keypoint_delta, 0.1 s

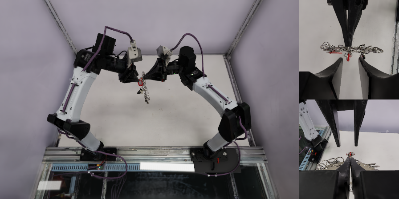R -25 603 463, -99 2 -13, -13 2 99, 2. L -65 590 453, 82 55 14, 15 3 -99, 30. Camera 951, -1 87 49, 100 1 0

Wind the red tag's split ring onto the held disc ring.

R500500500499500504501500496 L502509506505491497495515483
